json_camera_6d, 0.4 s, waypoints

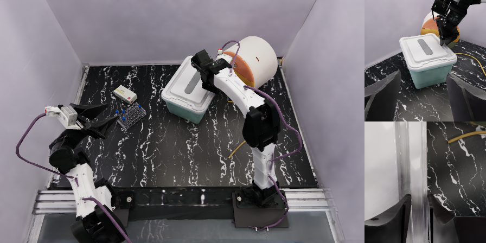R 142 -147 987, 32 -9 94, 88 40 -25, 22. L -240 -32 723, 70 -71 12, 69 62 -37, 58. Camera 949, -1 -50 -86
{"right": {"position": [0.142, -0.147, 0.987], "rotation": [0.356, -0.910, -0.210, 0.879, 0.403, -0.254], "gripper": 0.022}, "left": {"position": [-0.240, -0.032, 0.723], "rotation": [-0.191, -0.342, -0.920, 0.689, 0.621, -0.374], "gripper": 0.058}}

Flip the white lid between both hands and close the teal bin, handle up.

{"right": {"position": [0.140, -0.142, 0.989], "rotation": [0.368, -0.909, -0.195, 0.889, 0.406, -0.214], "gripper": 0.000}, "left": {"position": [-0.240, -0.032, 0.723], "rotation": [-0.193, -0.343, -0.919, 0.691, 0.618, -0.376], "gripper": 0.058}}
